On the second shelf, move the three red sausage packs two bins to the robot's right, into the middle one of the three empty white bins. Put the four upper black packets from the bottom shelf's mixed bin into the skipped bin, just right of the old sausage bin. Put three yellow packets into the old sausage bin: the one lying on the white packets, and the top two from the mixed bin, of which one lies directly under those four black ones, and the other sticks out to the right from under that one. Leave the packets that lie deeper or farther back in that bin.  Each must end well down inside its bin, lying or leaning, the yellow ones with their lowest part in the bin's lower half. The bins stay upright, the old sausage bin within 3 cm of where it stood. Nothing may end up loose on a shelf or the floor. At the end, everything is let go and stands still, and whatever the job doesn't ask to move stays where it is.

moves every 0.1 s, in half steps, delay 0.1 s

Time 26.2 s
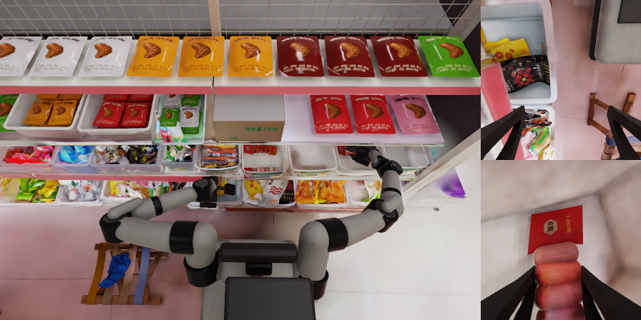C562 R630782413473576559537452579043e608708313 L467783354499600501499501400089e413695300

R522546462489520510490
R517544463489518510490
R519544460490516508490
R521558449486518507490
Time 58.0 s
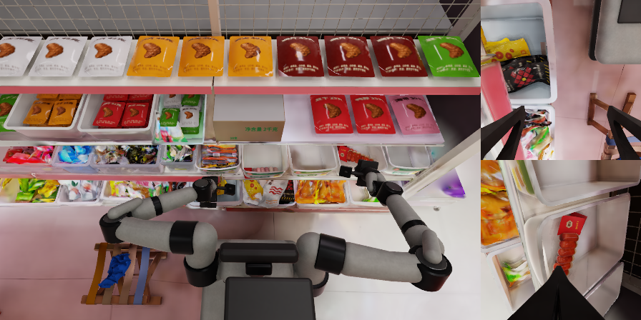C562 R616756378493577564513437577000e611675271 L467783354499600501499501400089e413695300

R368510479491484518500
R364512481491482518500
R359504489495480516500
R347502494496476517500
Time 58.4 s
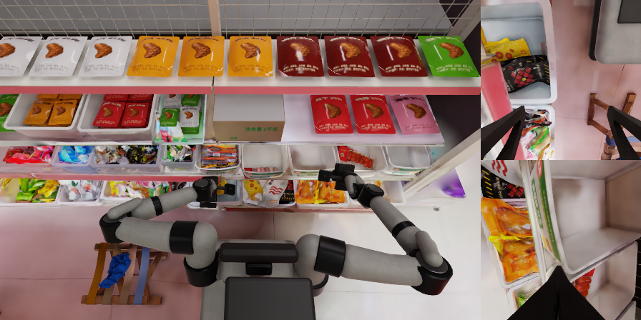C562 R593758374479578559512442581000e611674270 L467783354499600501499501400089e413695300

R344490499499474516500
R349486505501474513500
R351482513507474512500
R353480517510474511500
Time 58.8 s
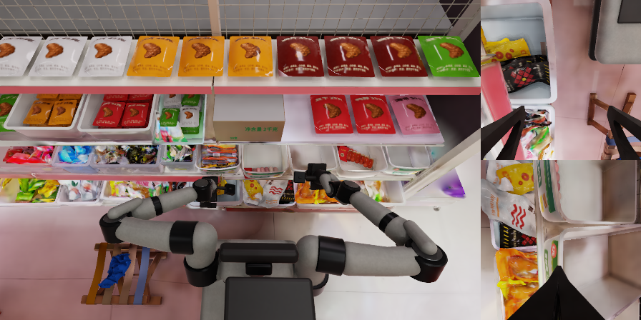C562 R561757373461576552503444583000e611677278 L467783354499600501499501400089e413695300

R361494527511476512500
R369512529510478511500
R393540536507482507514
R420552546507488504507
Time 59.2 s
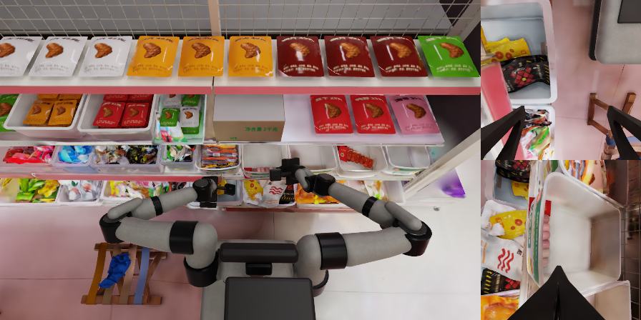C562 R537755378448569550495439579000e611682292 L467783354499600501499501400089e413695300

R444546557501490503509
R451534561497488501500
R467530562487488501518
R476530556476488504517
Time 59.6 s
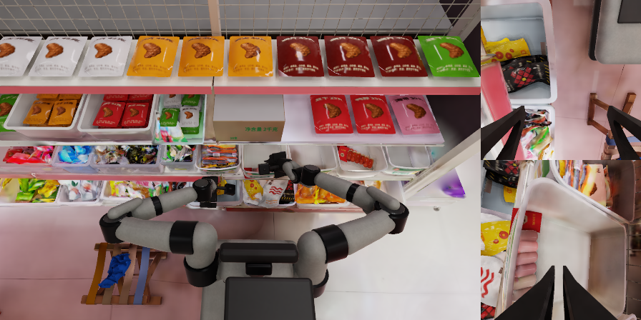C562 R524764390443568546489438578011e606693309 L467783354499600501499501400089e413695300

R487542539466494509526
R487546527462500514518
R484548514462502518518
R485546509464502519510
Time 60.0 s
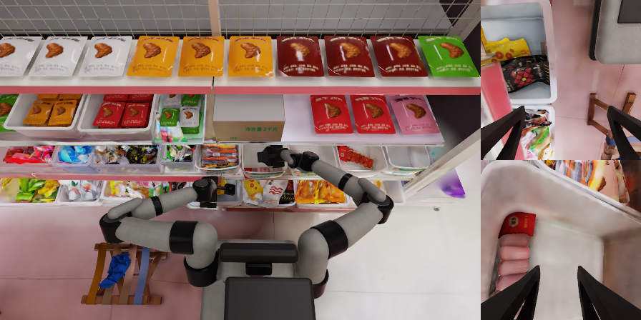C562 R522771399438573529490456589041e602701318 L467783354499600501499501400089e413695300

R485542505465502520517
R484540502464502522513
R488524500479502515508
R492510497494500506500
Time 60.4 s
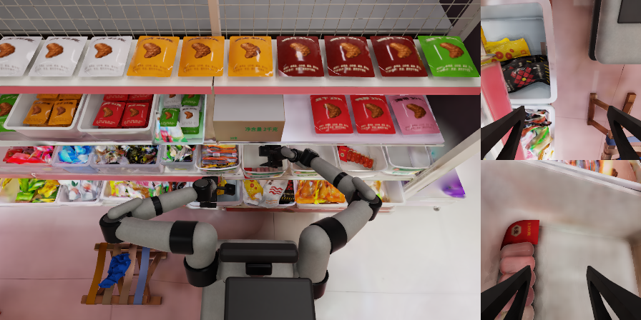C562 R521779400429569514496477597058e598709322 L467783354499600501499501400089e413695300

R497498498
R496496499
R497496501
R496498499
hold
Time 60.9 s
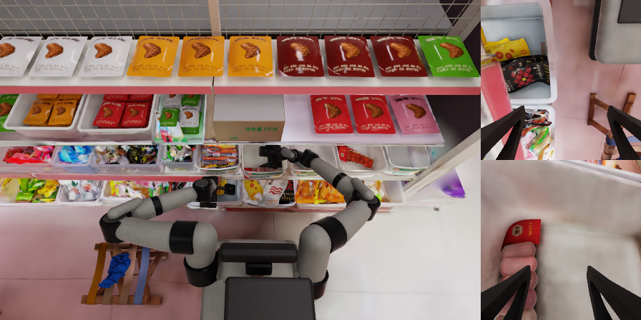C562 R520780400428568512497479598058e598711323 L467783354499600501499501400089e413695300

R494508494496496499500
R490518489491494499500
R488524485489492498500
R493528488491494496500
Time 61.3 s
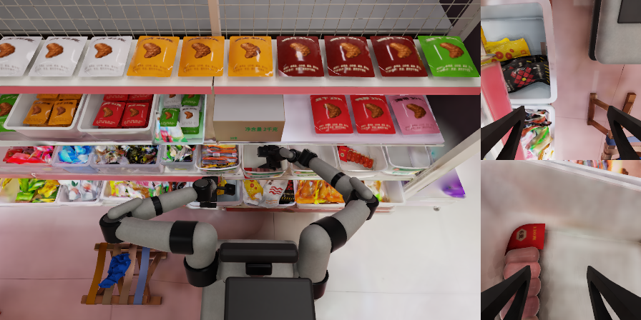C562 R519781399428568509494481598058e597711323 L467783354499600501499501400089e413695300

R498532489491496492500
R500534493493496486500
R505526503500502486500
R511518512509508487500
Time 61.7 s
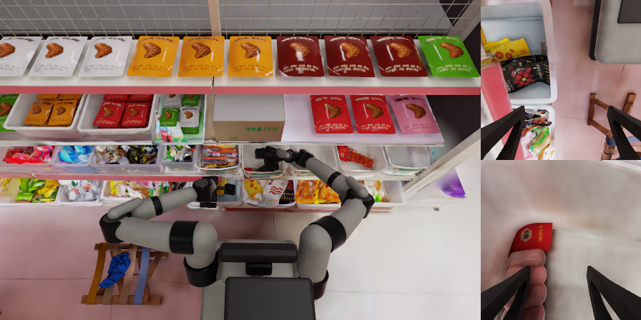C562 R517785397430572503490486598058e595713325 L467783354499600501499501400089e413695300

R516512523514514490500
R521514523513516492500
R523514527512518493500
R525514528510518492500
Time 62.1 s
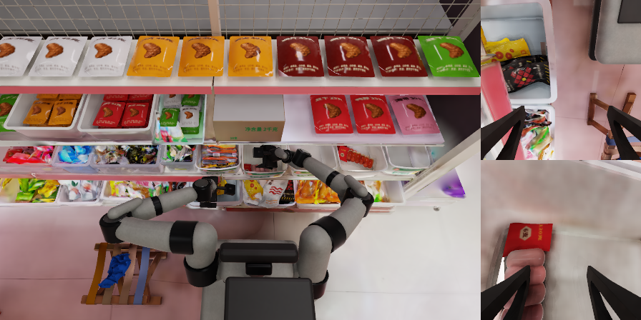C562 R516784402433573516497477597059e594712326 L467783354499600501499501400089e413695300

R525516528510518492500
R524516530510516492500
R524510530508518495500
R525508531507520497500
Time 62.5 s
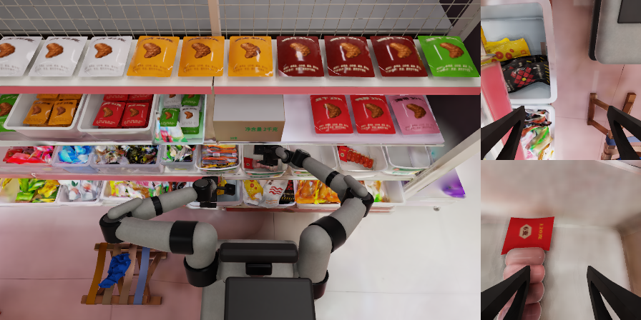C562 R519784408437572529507469595059e594712325 L467783354499600501499501400089e413695300

R520494513501514506500
R512484493496506509500
R509488472488496507500
R501492462485490505500
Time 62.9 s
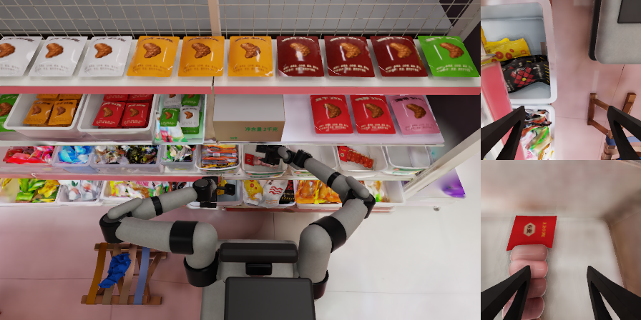C562 R522783409437571533515469594059e596712324 L467783354499600501499501400089e413695300

R497508457481488500500
R497518460483490494500
R501530477485502490506
R503534495488512490506
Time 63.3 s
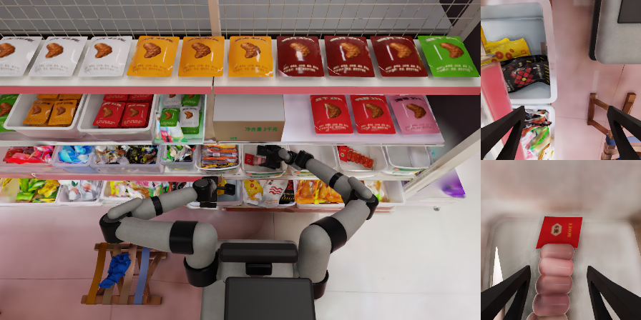C562 R521785402436574521509480597059e597711324 L467783354499600501499501400089e413695300

R501520513493522496505
R501508524496530499500
R503506528496530502500
R498506525498526506500
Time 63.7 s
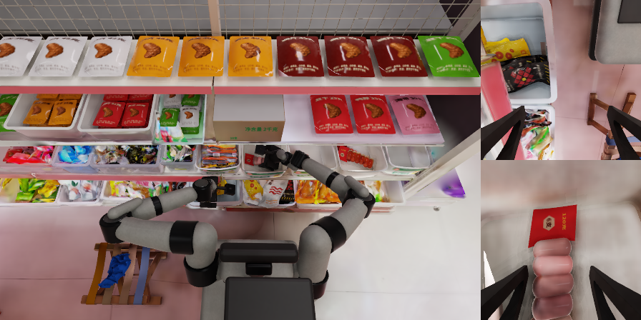C562 R522787405442577527523483596064e595712325 L467783354499600501499501400089e413695300

R492510516498520506500
R502512508496512502500
R502508508496510502500
R504508512498514503500
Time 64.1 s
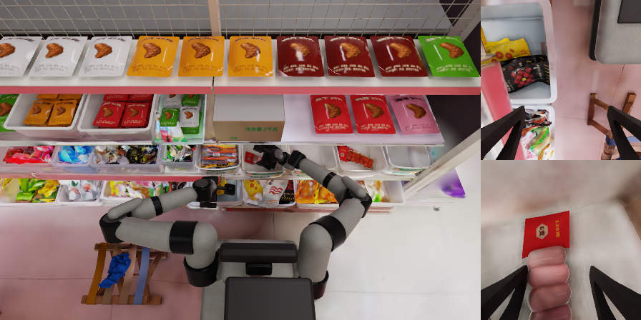C562 R520788408442575533534485593064e594715326 L467783354499600501499501400089e413695300

R501512513498514503500
R499514509496514502500
R501512510497514501500
R502510508499510502500
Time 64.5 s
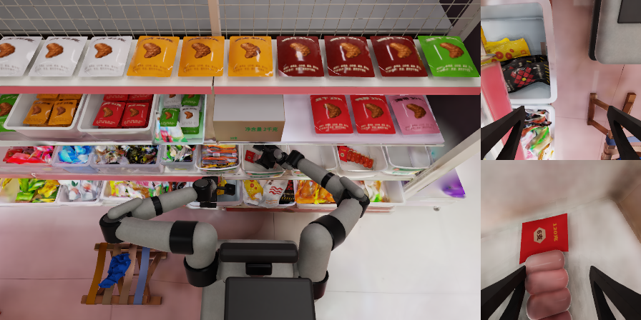C562 R519789410443574537542487590064e593717326 L467783354499600501499501400089e413695300

R504508505497506501500
R509506504
R507504504
R507504504
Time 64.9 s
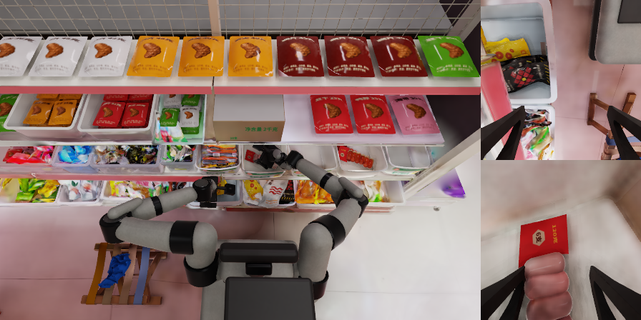C562 R519789410444573538544488589064e592718327 L467783354499600501499501400089e413695300

R505504503
R504502501
hold
hold
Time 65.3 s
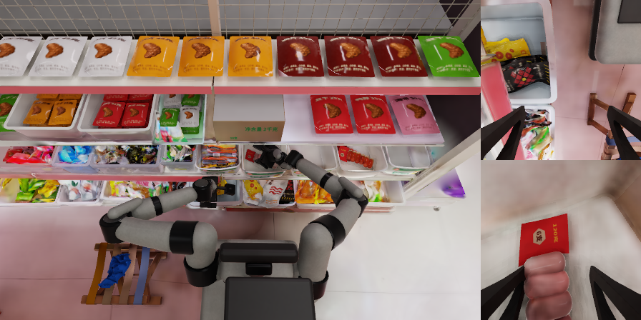C562 R519789411444574538545488589064e592718327 L467783354499600501499501400089e413695300

hold
R506502494499498497500
R510504488496498495500
R511504483494496494500
R514508478493494493500
R509508482495496497460
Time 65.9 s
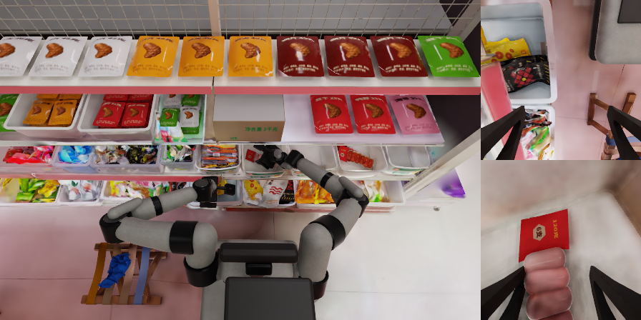C562 R521790410446576537544489589064e593717327 L467783354499600501499501400089e413695300

R504506486497496498460
R501504491498498499460
R498502492498498499460
R497502491498498499461
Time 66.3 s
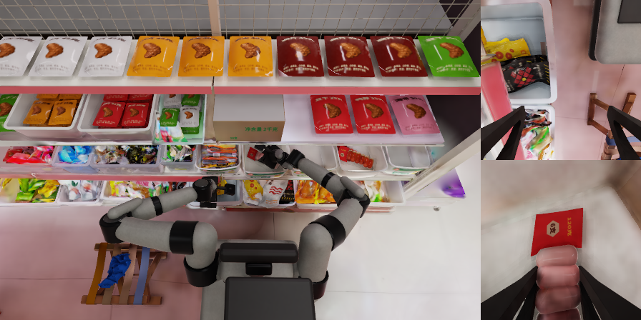C562 R522790409446577536544489589039e593716326 L467783354499600501499501400089e413695300

R497502491498498499461
R497494493
R499486494
R499472497
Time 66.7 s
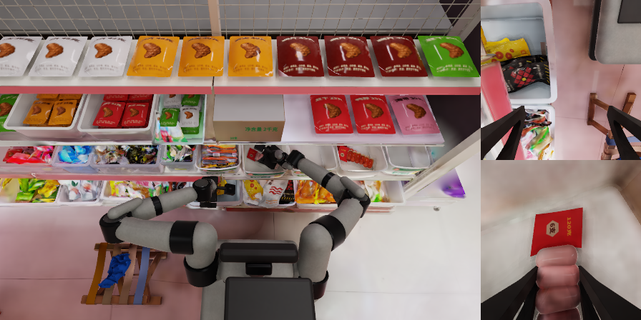C562 R522790408447577535543490590039e593716326 L467783354499600501499501400089e413695300

R496458502
R496464507
R496480507
R497490505
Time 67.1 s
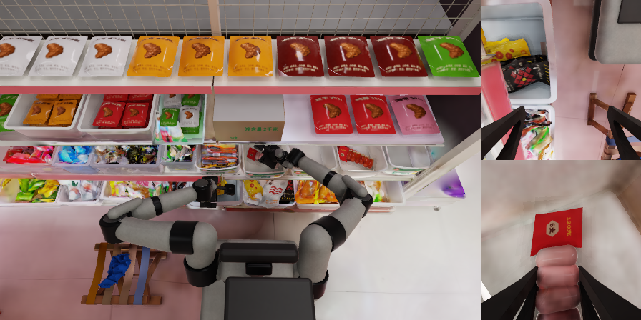C562 R522786407447578534543490590039e594713326 L467783354499600501499501400089e413695300

R498492503
R498492503
R497492505
R498492503
R497496501
R497496501
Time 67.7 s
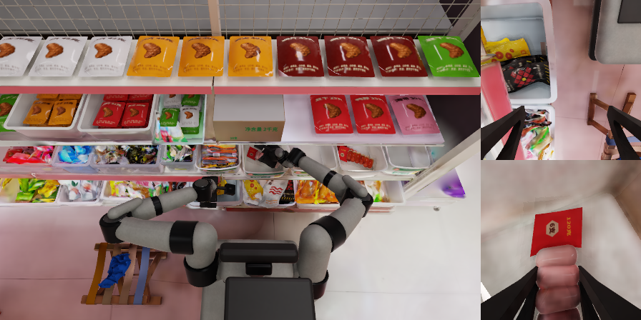C562 R522785407447578534543490590039e594713326 L467783354499600501499501400089e413695300

hold
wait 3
R500496500509498487490
R500490500517496473490
R500482500523494465490
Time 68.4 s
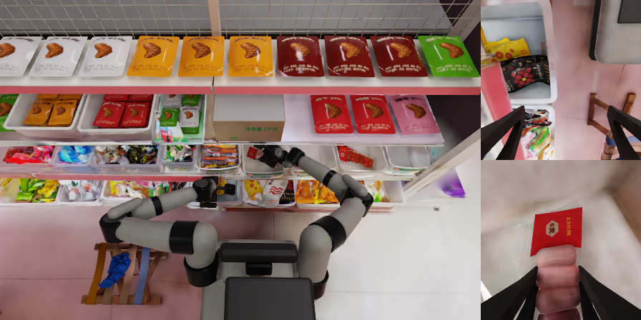C562 R522785407451579536542485590039e594712326 L467783354499600501499501400089e413695300

R496478499523494465490
R496474502526494467490
R499472502526494467490
R501470498526494467490
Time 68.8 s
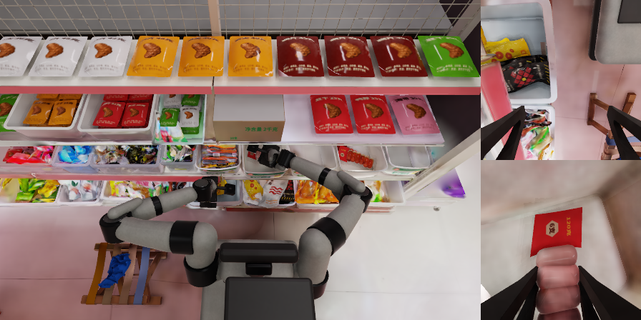C562 R522781407466582546534466587039e592707328 L467783354499600501499501400089e413695300

R499466497528492468490
R497462493530490469490
R499464487527490470490
R501464477527490470490
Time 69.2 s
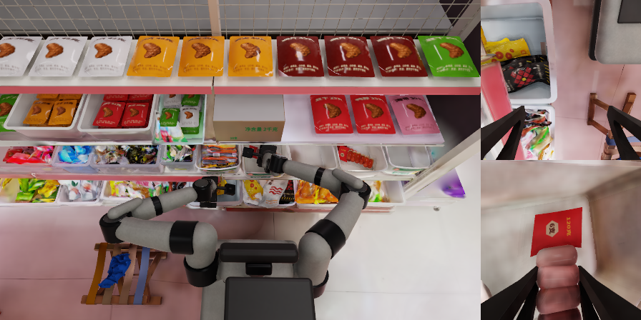C562 R523774405483578560518443580039e589702328 L467783354499600501499501400089e413695300

R501462472527490472490
R503466466523490479490e511494490
R508470465518490483490e519498486
R518478462511494490490
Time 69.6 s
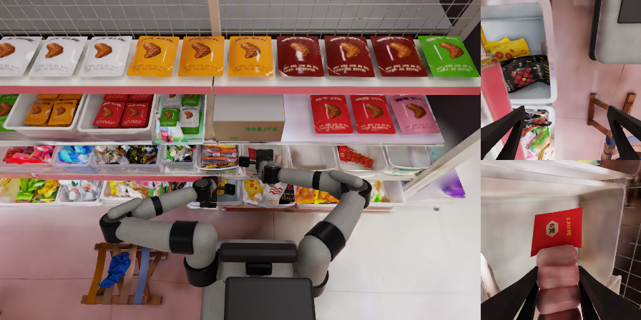C562 R521767399490570571502429571039e589698327 L467783354499600501499501400089e413695300

R522484459504496493490
R520474463503494499490
R518464469502494501490
R521460471499494504490e540472457
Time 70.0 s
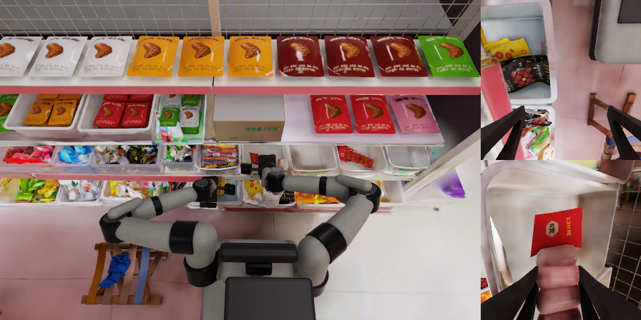C562 R524762391488568572497427568039e594695323 L467783354499600501499501400089e413695300

R522460466494494506490e542470451
R534460470492496509490
R546462473493498507490
R567470474491504506490
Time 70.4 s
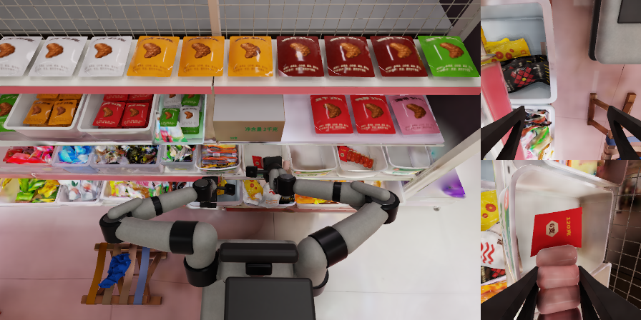C562 R528755384481571568497431572038e602688312 L467783354499600501499501400089e413695300

R581482471487508506490
R602496471487514506490e527448400
R614502471487516506490e519452393
R630498480492518505490
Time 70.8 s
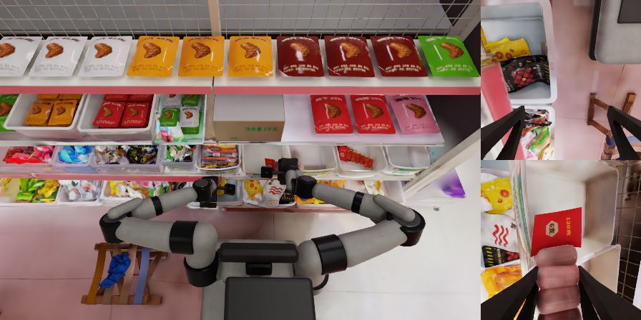C562 R542752377480576561504438578038e608679295 L467783354499600501499501400089e413695300

R648492489496522502490
R656498487498522499490
R656498487501522498490
R656498491504520493490
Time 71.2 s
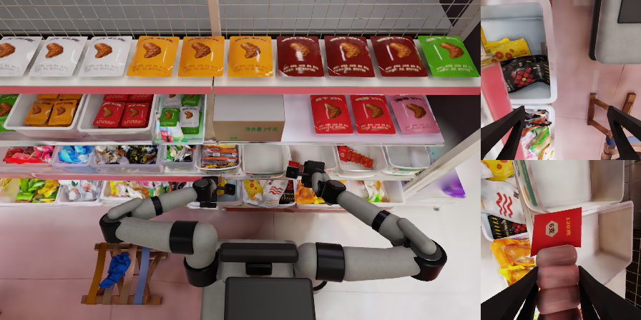C562 R567751374485578561515441579038e610674276 L467783354499600501499501400089e413695300

R657500490505518492490
R647504490505514489490
R641508489504512486490
R628510490504508486490
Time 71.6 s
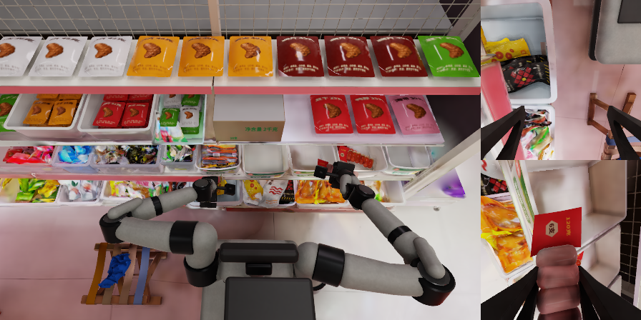C562 R595749373496575566520436574038e609672264 L467783354499600501499501400089e413695300

R621512493504504486490
R610512503505502484490
R601506513508500484490
R581506526508494484490
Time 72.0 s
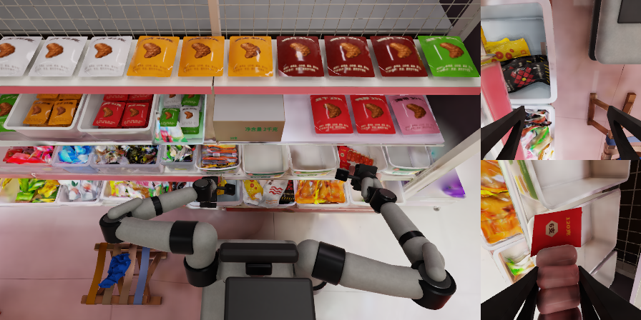C562 R618750373504573568516432572038e609673263 L467783354499600501499501400089e413695300

R566510534509492487490
R545516541509488489490
R534522543507488493490
R519530544505488496490
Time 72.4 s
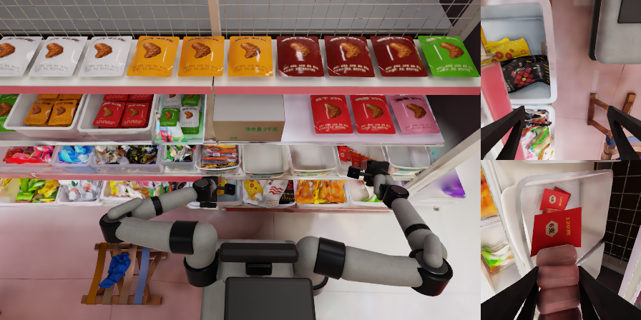C562 R630751380506568573506427568038e611674271 L467783354499600501499501400089e413695300

R510534543506488499490
R504540538503490499490
R506542535500492500490
R503542533497494501490
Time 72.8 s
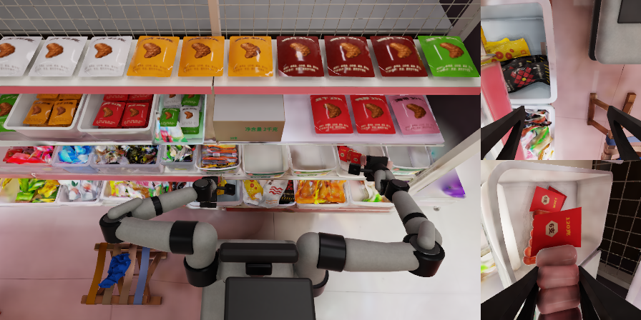C562 R632757388501566575501425566038e612679281 L467783354499600501499501400089e413695300

R505544532496496502490
R504546531492496505490
R506546530488498507490
R507544533482502512490
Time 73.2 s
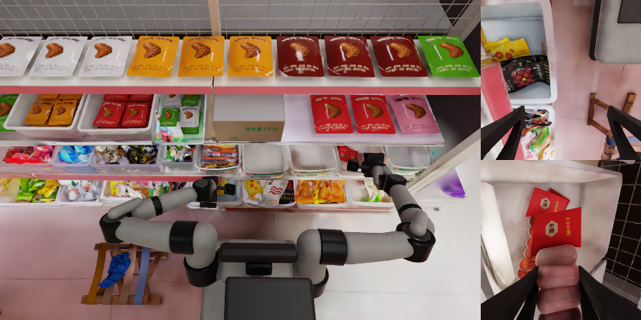C562 R633763395497568573501427568038e613684290 L467783354499600501499501400089e413695300

R508540536482506517490
R504536538480510523490
R501534539480514527490
R498536537481516529490
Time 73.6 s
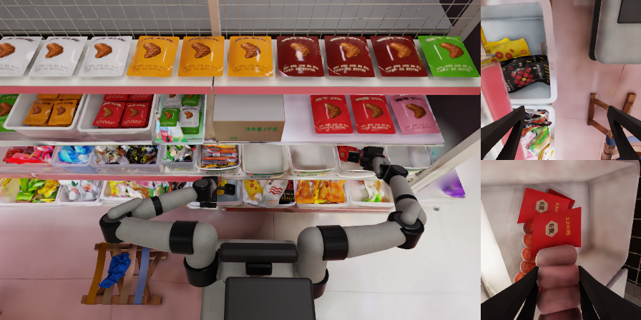C562 R634769403492576565514436576038e612691299 L467783354499600501499501400089e413695300

R494540532484516532490
R489544524485514533490
R487544520487516535490
R484544514489516536490
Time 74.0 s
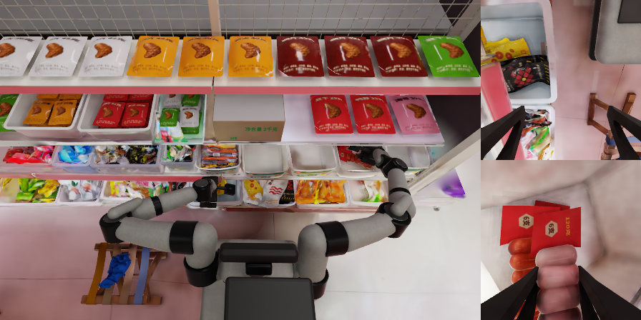C562 R633773410482579559533448579038e610698307 L467783354499600501499501400089e413695300

R483544511489516536490
R493534503491508521490
R501524496496504507490
R504512493
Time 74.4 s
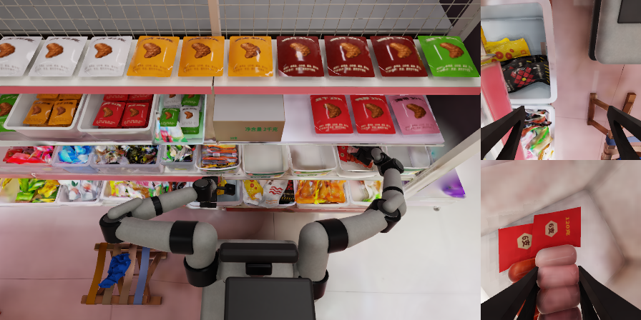C562 R630779413470577556550462578038e608705312 L467783354499600501499501400089e413695300

R503508495
R505508496
R506508494
R503508495
R502506497
R504504498
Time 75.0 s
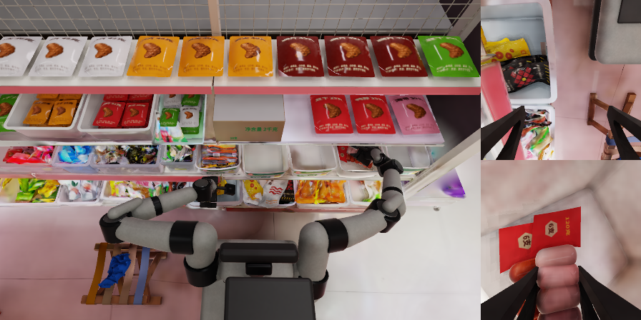C562 R630780413470577556550462578038e608706313 L467783354499600501499501400089e413695300

hold
R502500501500500500516
R503500499500500500516
R503500499500500500515
hold
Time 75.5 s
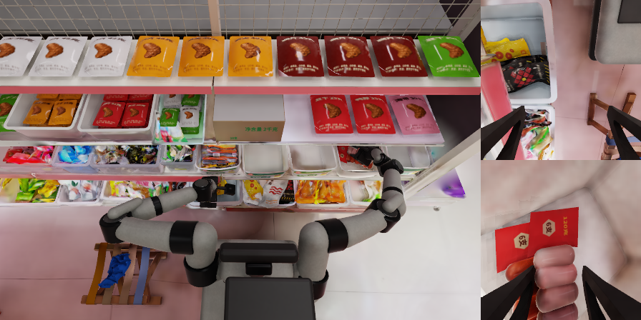C562 R630780413470577557550462578050e608706313 L467783354499600501499501400089e413695300

hold
hold
hold
R505484496506500487500 L498512503503516499500
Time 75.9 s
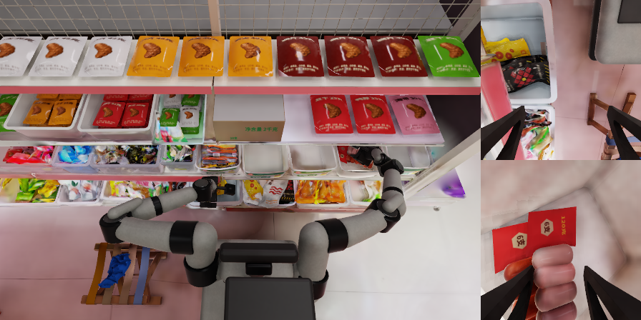C562 R631779413470577557550462578052e608705312 L467783354499600501499501400089e413695300

R509466494512500474500 L494524506507532500500
R514462483513494465500 L487532501506538502500
R521460478512490463500 L481532500505536503500
R520466470511486464494 L481532500506538506500e504484493
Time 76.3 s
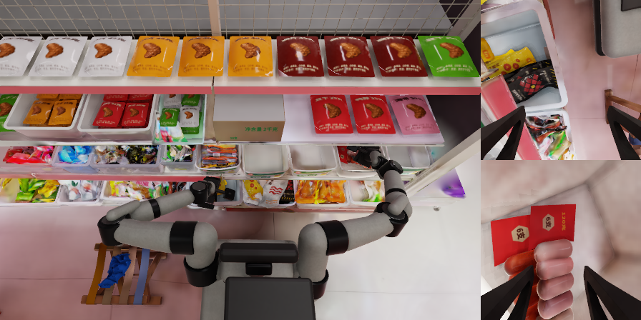C562 R631777411480577560543452576052e610700308 L467786356500600505480505402089e412695298

R514472464510484466494 L482534495506538506500e505484496
R507470457511480469486 L484526506508538505500
R502466453511478469490 L487518520511540505500
R494460446511480476483 L482530510507538507500
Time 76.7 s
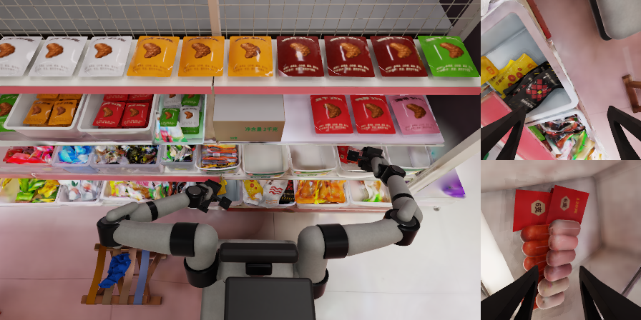C562 R634773402492577564518438576039e612692299 L464793356499599510451508413089e413693297

R488454445511484483489 L483534508507538507500
R495448442501494491480 L486530515510538507500
R500446441492502497487 L488530511508536505500
R502456463494504498492 L492524505504522505500
